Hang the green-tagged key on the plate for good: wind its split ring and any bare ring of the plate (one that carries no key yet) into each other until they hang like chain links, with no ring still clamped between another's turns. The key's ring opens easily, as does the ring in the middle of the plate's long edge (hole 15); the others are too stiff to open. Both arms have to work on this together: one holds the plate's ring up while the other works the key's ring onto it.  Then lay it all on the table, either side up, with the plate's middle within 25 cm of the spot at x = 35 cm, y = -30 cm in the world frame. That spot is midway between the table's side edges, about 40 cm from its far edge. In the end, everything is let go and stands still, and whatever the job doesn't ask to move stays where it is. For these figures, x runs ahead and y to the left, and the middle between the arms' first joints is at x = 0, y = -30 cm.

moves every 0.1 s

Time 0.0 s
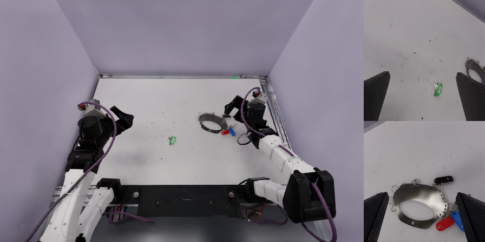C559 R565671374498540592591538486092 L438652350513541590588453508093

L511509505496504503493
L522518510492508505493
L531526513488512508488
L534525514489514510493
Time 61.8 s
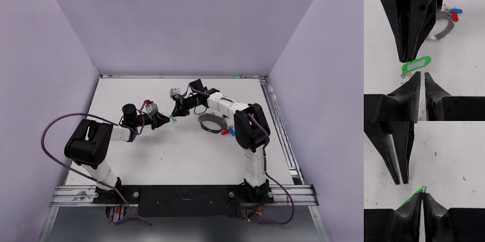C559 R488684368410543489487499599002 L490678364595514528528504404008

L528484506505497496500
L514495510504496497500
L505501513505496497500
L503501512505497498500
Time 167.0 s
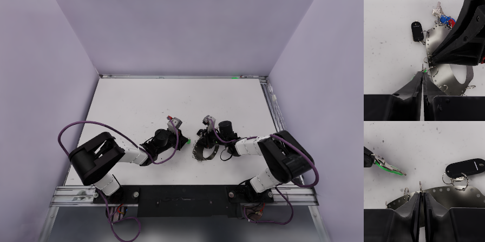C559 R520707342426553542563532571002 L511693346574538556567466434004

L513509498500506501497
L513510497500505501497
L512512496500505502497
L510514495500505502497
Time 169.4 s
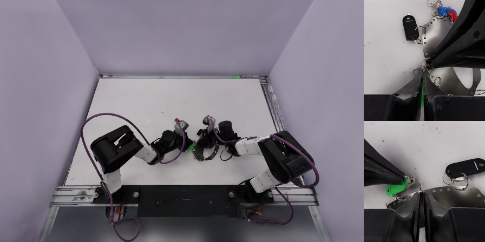C559 R520707342426553542563532571002 L517701346577539551563466431004

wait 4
R500499502502500500499 L500500501
R500498503504501500499 L500502500499499501497
R500498504507503499499 L500503500498499503497
R500497505509504498499 L500504499497499504497
R501497504512506498499 L501503500497499504497
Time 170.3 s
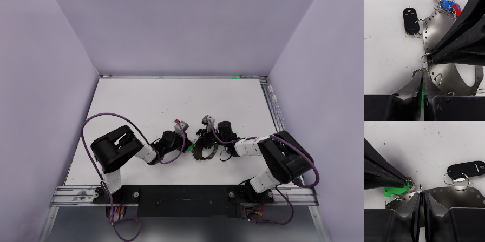C559 R519706342426552543563530572002 L517704345575543550565466431004

R504498502513507497499 L503499502498499504497
R505499501513507497499 L505496503498500504497
R504497501513507498499 L505494502498500504497
R505499501510506498499 L505493501498500503497
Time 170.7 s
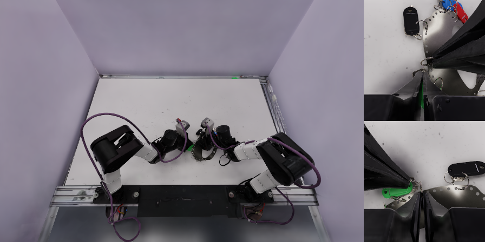C559 R518707342429549550566522572002 L517704346574546549565467432004

R505499500508505499499 L504491501
R506500500505504499499 L504492501
R506500500504503499499 L504491502
R506500500503503499499 L504491502
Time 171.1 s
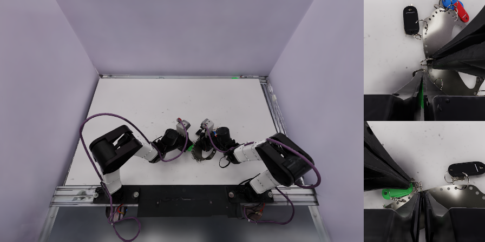C559 R518707341430548552566519572002 L517704346574548548566467432004

R505500500503502499499 L504491502
R505500500503502499499 L504491502
R505500500503502499499 L504491502
R505500500502502499499 L504491502
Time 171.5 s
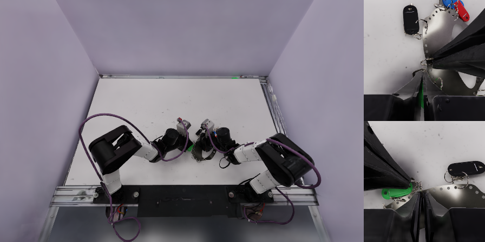C559 R518707341430548553567518572002 L518704345573549547566467433004

R504500500 L503492502
R503500501 L503492503502499498497
R502500501 L503492504503499498497
L503493504503499498497
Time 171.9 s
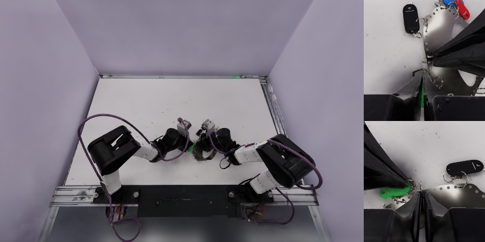C559 R519707341431548554568518571002 L518704345573550547566467433004

L503493503502500498497
L502494503502500498497
L502495502
L501496502
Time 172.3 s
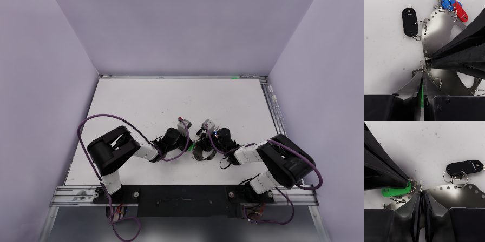C559 R519707341431548554568517571002 L518703345573549548566467433004

L501497501
hold
hold
hold
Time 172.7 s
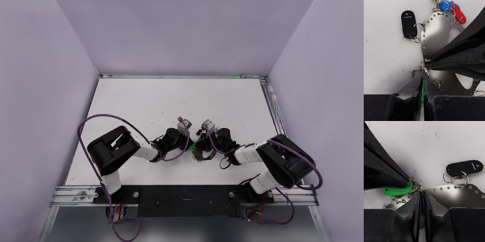C559 R519707341431548554568517571002 L519702346573548548566468432004

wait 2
L500501501
L501501502
L501502502
L502502503
L502502502
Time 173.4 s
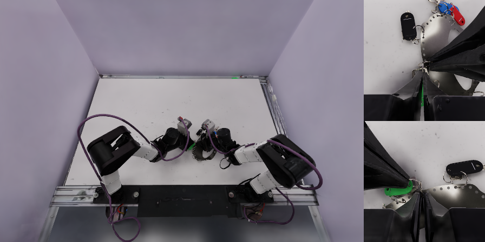C559 R519707342431548555568517571002 L519701346574547549566468432004

L501503502
L500504501
L500504501
L500504501
L500505500
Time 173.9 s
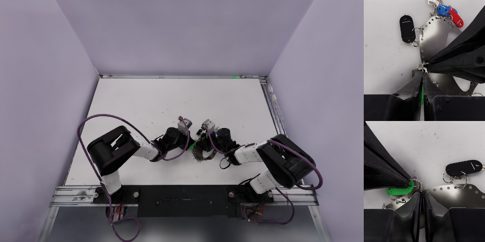C559 R519707342431548555568517571002 L519701346574546549565467432004

L499506500
L499506499
L499506499
L499505499
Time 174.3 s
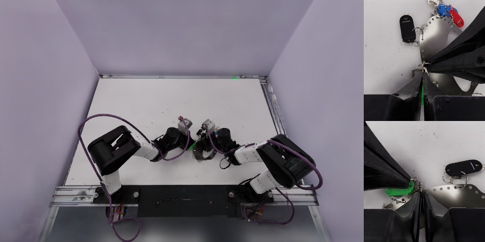C559 R520707342432548555569516571002 L520701346574546549565467432004

L499504499
L499503499
L499502499
L499502500
L499502500
L499502500
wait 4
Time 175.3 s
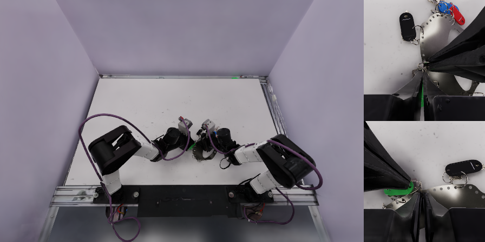C559 R520707342432548555569516571002 L520702346574547548565467432004

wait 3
L499500501
L498499502
L498499502
hold
L499500502
L500500503
L500500503
L500499503
L500498503
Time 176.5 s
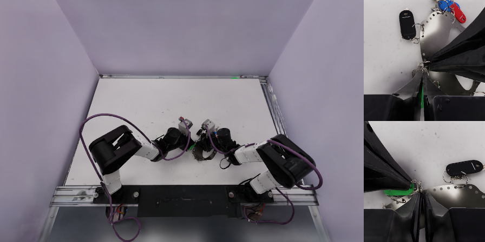C559 R519707341431548554568517571002 L520703346574548547565467432004

L500497504
L500497504
L500496504
L500496504
L500497504
L500497504
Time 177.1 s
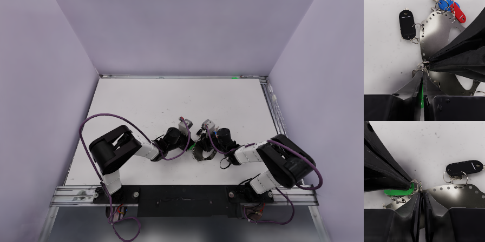C559 R519707341431548554568517571002 L520703346574549547565467431004

L500497503
L500497503
L500497503
L500497503
L500497503
L500497503
L500498502
L500498502
L500498502
L500498502
L500498502
L500498502
L500499502
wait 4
L499499502
L498498503
L498498503
L498498503
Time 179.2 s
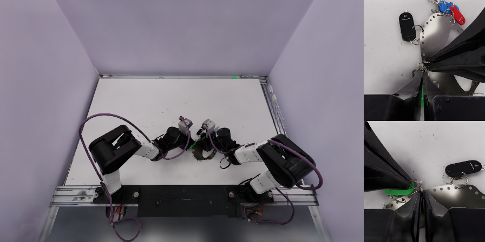C559 R520707342432548555569516571002 L520702347574547547565467431004

L498499502
R500501498 L498499502
R500501498 L498499502
R500501498 L498499502
L498499502
R500501498 L499499501
R500501498
R500501498
R500501498
R500501498
R500502498
R500502498
R500502498
R500502498 L497499499
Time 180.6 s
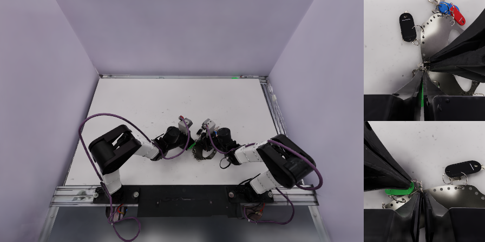C559 R520706342432547556569516571002 L520702347574547547565467431004

R500502498 L495499497
R500502498 L496499497
R500502498 L496499497
R500502498 L497500497
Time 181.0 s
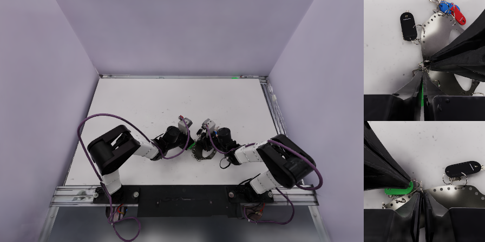C559 R520706343432547556569516571002 L519702347574548547565467431004

R500502498 L497500497
R500502498 L498500497
L497501497
L499505493
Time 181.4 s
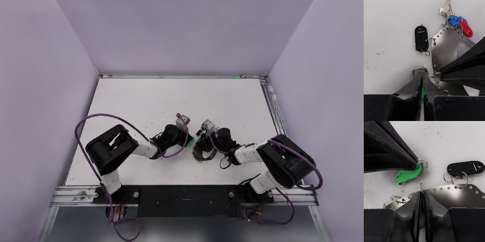C559 R519707341430548552567518572002 L517699352571546554570470435004

R502499504502503500499 L506508482496506500497
R503499505502504500499 L508508479496508499497
R503499506502504499499 L506507482496507499497
R503499506502503500499 L507506484496506499497
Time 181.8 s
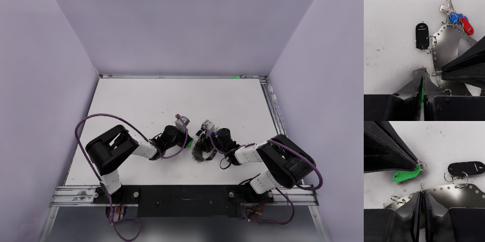C559 R519707340429548552566518573002 L516701350572547552568469434004

R503499505502503500499 L506503489497505499497
R502499505502503500499 L504502494498503499497
R502499505502503500499 L501502498
R501499505 L500503500
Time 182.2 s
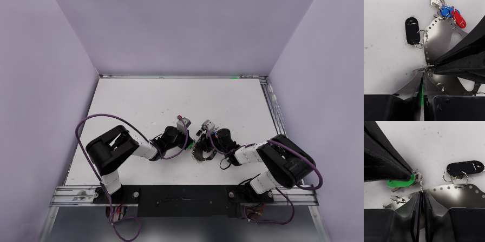C559 R519707341430548554567517572002 L518701347574546548565468431004

R501499503 L499502501
R500499502 L499503501
L498503501
L498503501
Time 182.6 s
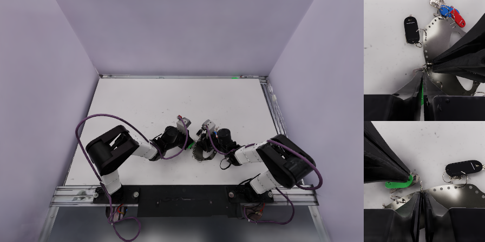C559 R520707341431547555568517571002 L518700347574546548565467431004

L498503501
L498503501
L499503501
L499502501
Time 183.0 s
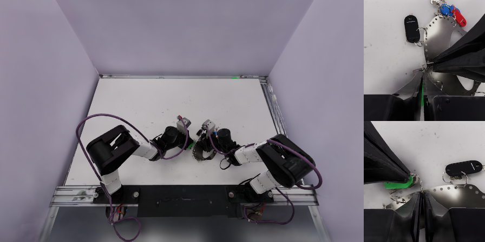C559 R519707341431547555568517571002 L518701347574547548565467431004

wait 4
L501499500
L501499499
L502499498
L502499498
L503499498
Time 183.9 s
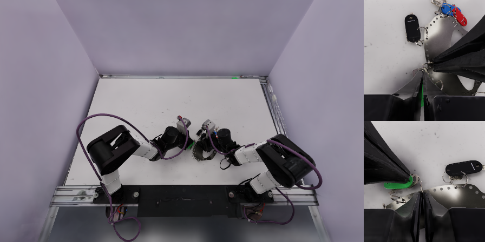C559 R519707341431547555568517571002 L518701347574547548565467432004

L502499498
L502499498
L502499498
L502499498
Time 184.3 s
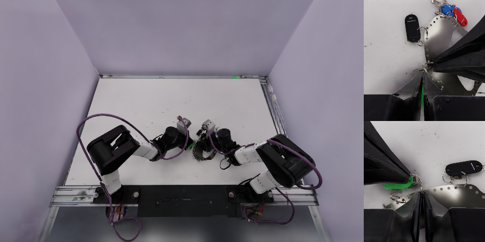C559 R519707341431547555568517571002 L518701347574547549566468432004

L502499498
L502499498
L502499499
L501499499
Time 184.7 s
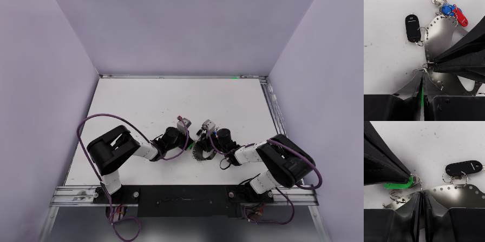C559 R519707342431547555568517571002 L518701347573547549566468432004

L501499499
L501499499
L501499499
L501499499
L501499499
L501499499
R499500501 L501499499
R498500501
R497500502
R497500502
R497500502
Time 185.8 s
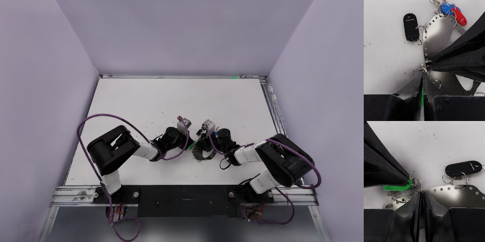C559 R519707342431547556569516571002 L519701347574547548565467432004

R496500502
R497500501 L499499502
R497499501 L498499503
R497500501 L498500503
R497500501 L498500503
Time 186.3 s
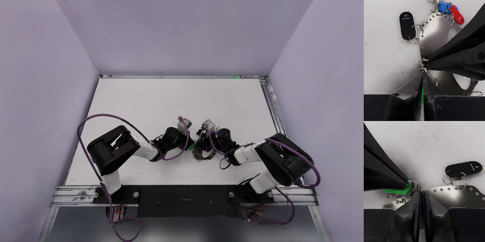C559 R519707342431546556569516571002 L519701346575547547565467431004

R497500501 L498500503
R498500500 L498500503
L498500503
L499500502
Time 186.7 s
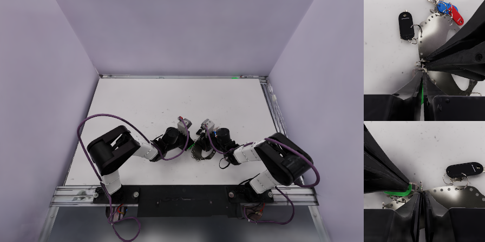C559 R518707343431547555568516571002 L519701346575547547565467431004

hold
hold
hold
hold
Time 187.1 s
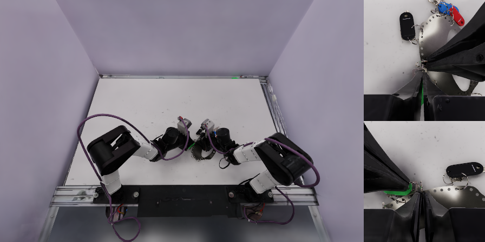C559 R518707342431547555568517571002 L519701346574547548565467432004

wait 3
R501500499
R502500498
R503500497
R503500497
R504500497
R504500497
R503500497
R503500498
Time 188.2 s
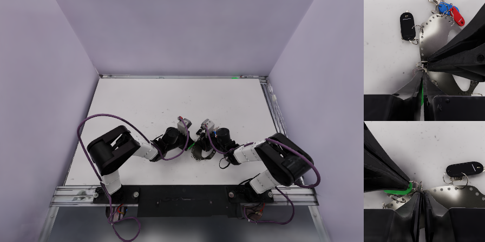C559 R519707342431547555568517571002 L519701346574547548565467432004

R503500498
R503500498
R503500498
R502501498
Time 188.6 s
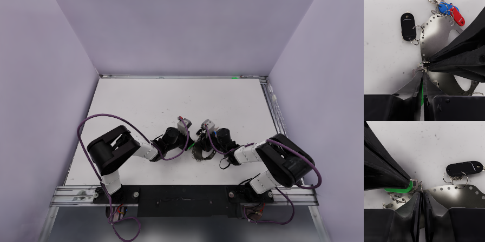C559 R519707342431547555568517571002 L519701346574547548565467432004

hold
hold
hold
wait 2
L500499501
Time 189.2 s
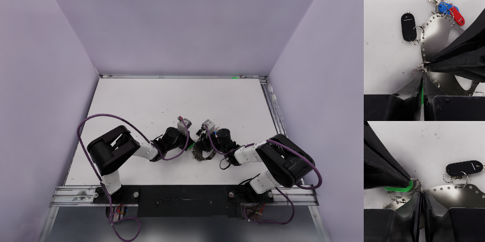C559 R519707342431547555568517571002 L519701346574547548565467432004

L501500502
L501500502
L502500502
L503500503
L503500503
L503500503
L503500503
L503500503
L503501502
L502502501
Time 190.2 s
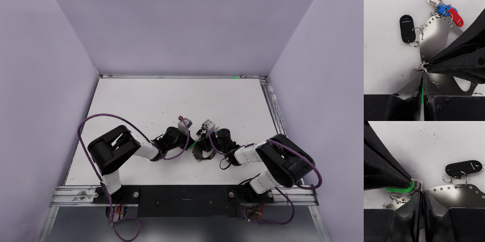C559 R519707342432547556569516571002 L520701347575546548565467431004

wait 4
R500501498498498499499
R500503497497498498499
R501504496495498496499
R501505495493497494499
R501505495492497493499
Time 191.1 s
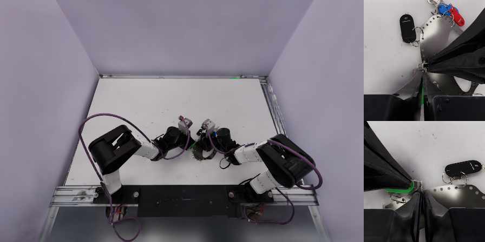C559 R520707342432549555569516570002 L520702347574547548565467431004

R502505494491497491499
R502505494490497491499
R502505493490497490499
R503505493490496490499
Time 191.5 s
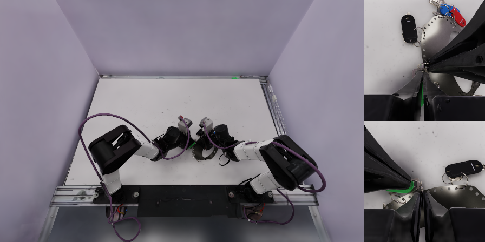C559 R519707343434554552569517570002 L520702347574547549565467432004

R503504493491496490499
R503504492491496490499
R503504492491496490499
R503504492491497489499
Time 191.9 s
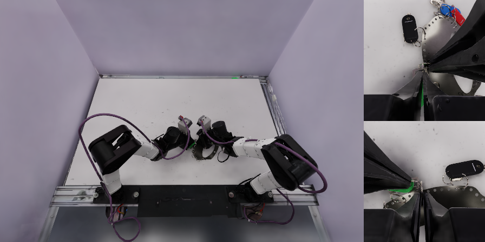C559 R519707343437562546568517571002 L519702347574547549566468432004

R503503492491497489499
R503503492491497489499
R503503493491497489499
R502503493491497490499
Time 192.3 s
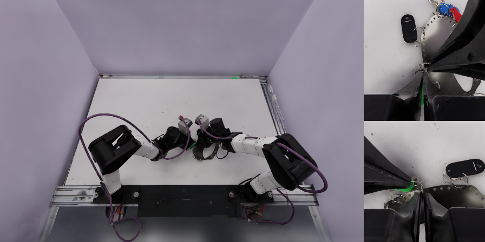C559 R520707342440568542568517571002 L520702347574547548565467432004

R502503494491497490499
R502502494492497490499
R501502494492496490499
R501501495493496490499
